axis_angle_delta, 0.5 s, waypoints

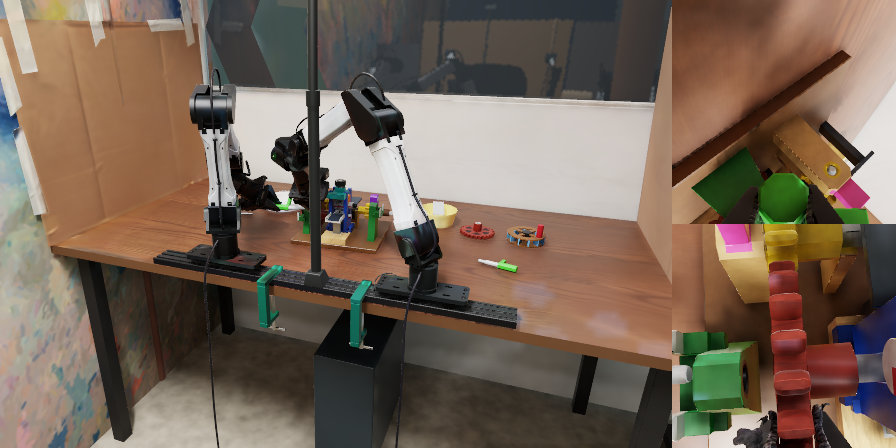R 268 115 98, 55 2 -84, 2 -100 -1, 11. L 289 249 82, 60 -53 -61, 74 7 67, 17. Camera -982 -405 575, 88 32 -36, 34 -94 0

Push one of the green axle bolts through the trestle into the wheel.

right position: 0.1 -0.2 -0.1; rotation: 0.15 0.95 -0.28 0.5; gripper: 0.0
left position: -0.6 -0.7 -0.5; rotation: 0.14 -0.90 0.41 1.8; gripper: 0.0
